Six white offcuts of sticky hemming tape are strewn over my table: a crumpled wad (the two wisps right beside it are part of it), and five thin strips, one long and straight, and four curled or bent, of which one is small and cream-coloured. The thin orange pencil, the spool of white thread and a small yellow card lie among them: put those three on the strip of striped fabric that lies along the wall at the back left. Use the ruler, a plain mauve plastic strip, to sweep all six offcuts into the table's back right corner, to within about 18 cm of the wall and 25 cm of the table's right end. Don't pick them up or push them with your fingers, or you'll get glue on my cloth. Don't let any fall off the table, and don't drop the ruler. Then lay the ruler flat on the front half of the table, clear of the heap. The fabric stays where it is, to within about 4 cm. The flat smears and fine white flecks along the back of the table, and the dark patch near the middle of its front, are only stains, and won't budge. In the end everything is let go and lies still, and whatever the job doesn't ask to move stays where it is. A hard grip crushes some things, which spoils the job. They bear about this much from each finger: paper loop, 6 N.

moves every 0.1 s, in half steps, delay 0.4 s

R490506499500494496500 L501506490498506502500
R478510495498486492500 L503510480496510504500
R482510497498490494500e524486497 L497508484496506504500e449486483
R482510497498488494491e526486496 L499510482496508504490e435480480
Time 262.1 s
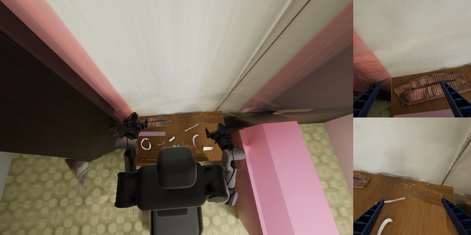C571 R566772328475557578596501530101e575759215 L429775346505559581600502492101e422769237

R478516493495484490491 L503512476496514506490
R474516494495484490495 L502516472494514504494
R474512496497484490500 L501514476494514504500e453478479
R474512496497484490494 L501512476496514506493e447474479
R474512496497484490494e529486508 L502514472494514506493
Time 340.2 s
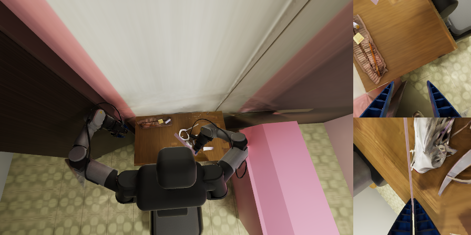C571 R539825282471580448563557552002e592725286 L405781317544588482462500407055e378700268

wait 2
R502500504504504494500
R507500510507506490500
R513498515509506485500
R515498517511508481500
R513498519513508481500
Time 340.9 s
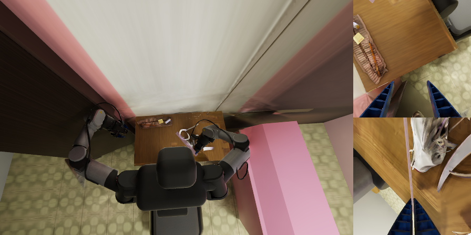C571 R539825282469581450567556549002e594723284 L405781317544588482462500407055e378700268

R513496519513508481500
R515498521513508481500
R513498521513508483500
R513498523507506490500
R514498527502502494500
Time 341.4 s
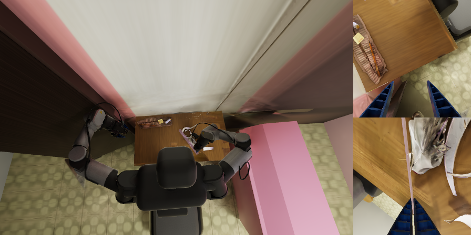C571 R543825285479589460579540547002e595719285 L405781317544588482462500407055e378700268

R516498529502502496500
R510498525
R513498523502502496500
R516498527
R512498527502502496500
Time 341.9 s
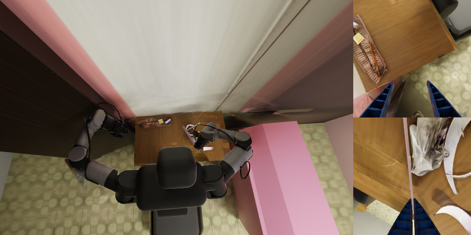C571 R546825291485593466584530545002e595717286 L405781317544588482462500407055e378700268

R509500523
R505500516
R507500514
R509498514
R511498515500502498500
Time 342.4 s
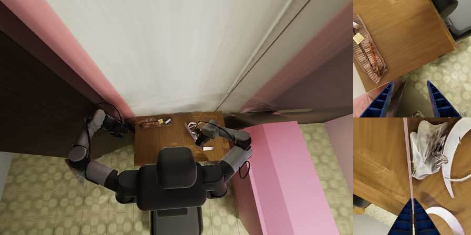C571 R549825297487594467586527544002e594716287 L405781317544588482462500407055e378700268

R509498515
R509500514e502508496
R507500512e502508496
R506502508
R504500504
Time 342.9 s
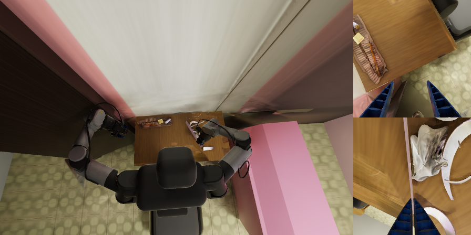C571 R552825300488594467586526543002e594717287 L405781317544588482462500407055e378700268

R506500504
R506500506
R508500506
R508500506500502498500
R508500506
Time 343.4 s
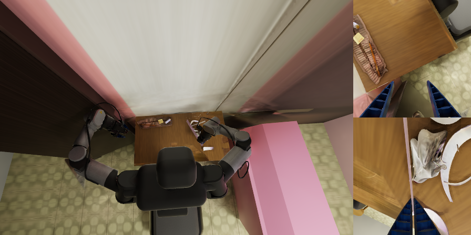C571 R553825302488594468586526543002e594717287 L405781317544588482462500407055e378700268

R508500506
R508500508
R508500508
R506500508
R504500504
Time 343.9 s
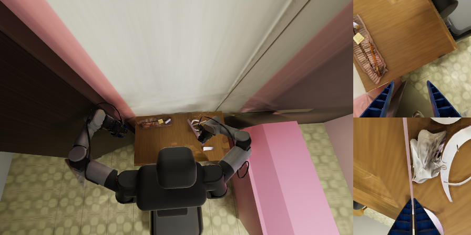C571 R555825303488594468587526543002e594717287 L405781317544588482462500407055e378700268

hold
hold
hold
hold
R510500501
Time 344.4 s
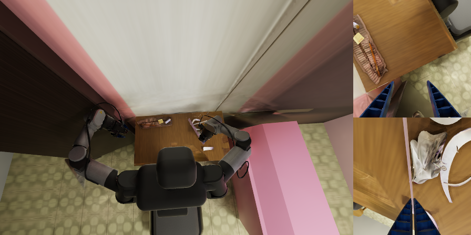C571 R557825305488594468587526543002e594717287 L405781317544588482462500407055e378700268

R522500505500502500500
R528500506
R530500506500504498500
R530500506
R532500506500504498500
R524500505
R524500505
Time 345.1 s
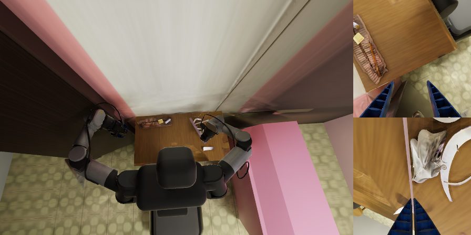C571 R562825306488594468587525542002e595717286 L405781317544588482462500407055e378700268

R526500504500502500500
R532500506
R524500505498504498500
R524500505
R526502504
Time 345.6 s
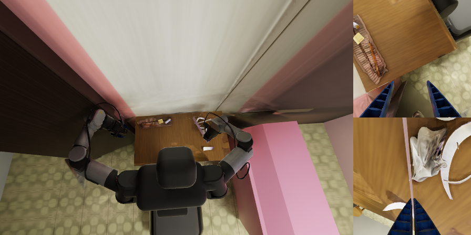C571 R567824308488594468588525540002e596717285 L405781317544588482462500407055e378700268

R528502506500504500500
R524500505
R526500504
R528500504500502498500
R528500504
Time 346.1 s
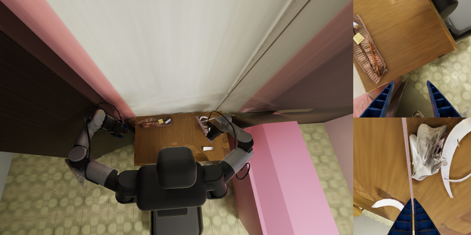C571 R574825309487594468589525538002e596717285 L405781317544588482462500407055e378700268

R514488501
R504476500502502498500
R498470500502502496500
R498468502
R498478502
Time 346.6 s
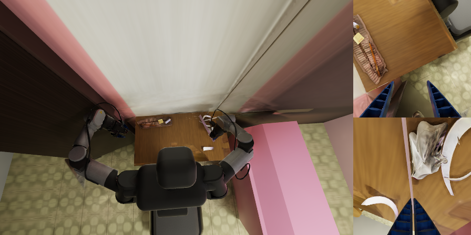C571 R579823310488594468590524536002e598716284 L405781317544588482462500407056e378700268

R502480500502498498500
R502474498502498496500
R502468498
R502470498502500496500
R502470498
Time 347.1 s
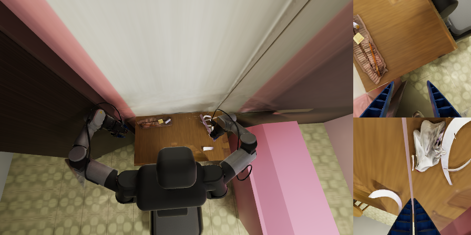C571 R579818309489594469591522536002e600712283 L405781317544588482462500407056e378700268

R502470498504498496500
R502470500
R500472500
R510480493502488498500
R517486487502474498500
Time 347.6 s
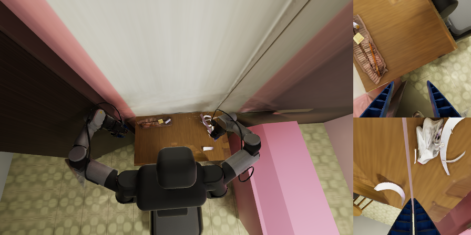C571 R579810308493595470591519537002e602707281 L405781317544588482462500407056e378700268

R515490487500476498500
R517494487500478500500
R521498485502476500500
R525500480502478498500
R517502483500486498500
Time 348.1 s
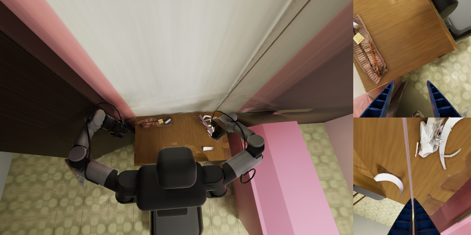C571 R581806306498595470586517548002e604703278 L405781317544588482462500407056e378700268

R517502485500484500500
R521500483500478500500
R527500478500476498500
R517502485500484500500
R517502485500484500500
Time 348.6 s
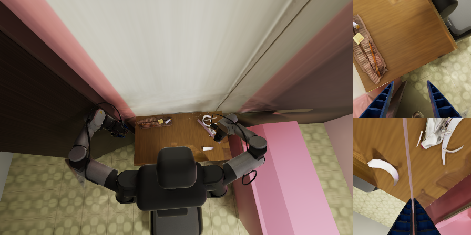C571 R586806303503596471575516564002e606701276 L405781317544588482462500407056e378700268

R521502483500480500500
R525502476500478500500
R517502483500484498500
R517500483500484498500
R521500483500478500500
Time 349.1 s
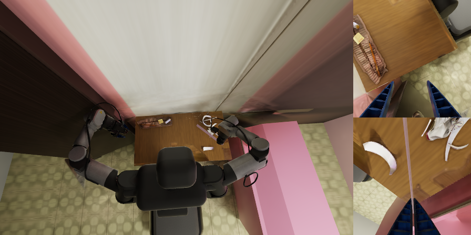C571 R592806298509596473561516578002e608698273 L405781317544588482462500407056e378700268

R527502478500476500500
R517502483500484500500
R517502483500486500500
R521500483502480500500
R525500478500478498500
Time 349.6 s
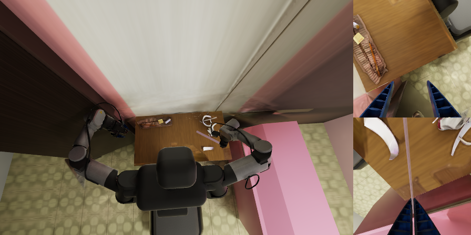C571 R596806295514596475547515587002e609696269 L405781317544588482462500407056e378700268

R517502483500484498500
R515502485500484500500
R515500483500482500500
R517500483500484500500
R515502483500486500500
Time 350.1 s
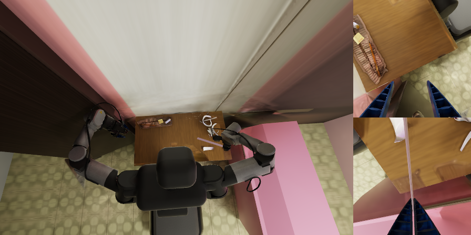C571 R601806291519596479532515593002e611694265 L405781317544588482462500407056e378700268

R515502485500488500500
R511502487500488500500
R511500489500490500500
R511500489500490500500
R511500489500490498500
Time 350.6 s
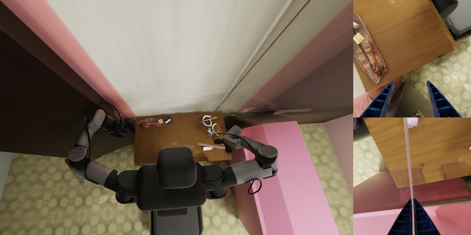C571 R605806288521596482519514597002e612692262 L405781317544588482462500407056e378700268

R507502490500492500500
R507502490500492500500
R510500491500492500500
R507500490500492500500
R508500492
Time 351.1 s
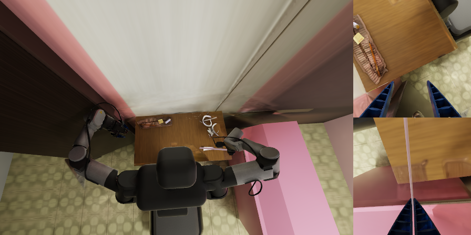C571 R607806286523596484510514599002e612690260 L405781317544588482462500407056e378700268

R508502492498494500500
R508502494500492500500
R510500491500492500500
R507500490500492500500
R508500492500492500500
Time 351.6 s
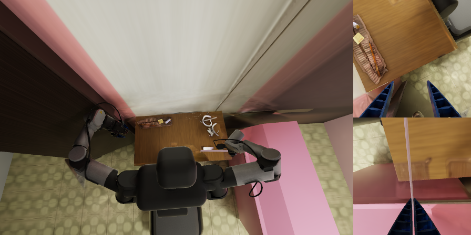C571 R609806285524596486503514599002e613689258 L405781317544588482462500407056e378700268

R506500492
R504500496
hold
hold
hold
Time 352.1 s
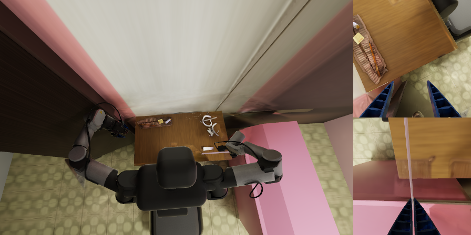C571 R611806283525596487497514599002e613688257 L405781317544588482462500407056e378700268

R500514498
R500526498
R500530498498500498500
R500520498
R500522498
R500526498
R498530498
